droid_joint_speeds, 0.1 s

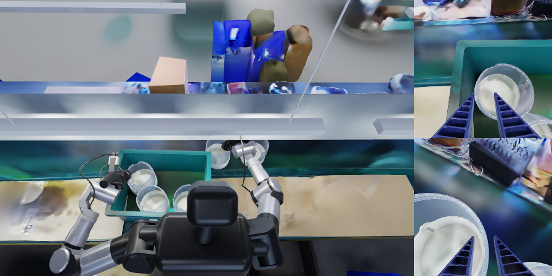R joints -61 -29 30 -51 -50 43 -106, 665 -153 154, 69 30 -66, 51 -85 14, 31. L joints 20 67 31 -131 58 59 65, 397 410 284, 74 -1 -67, -1 -100 0, 32. Camera -177 6 1416, 56 -2 -82, -2 -100 2

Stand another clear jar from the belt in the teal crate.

[0.00, 0.00, 0.00, 0.00, 0.00, 0.00, 0.00, 1.00, 0.00, 0.00, 0.00, 0.00, 0.00, 0.00, 0.00, 0.69]
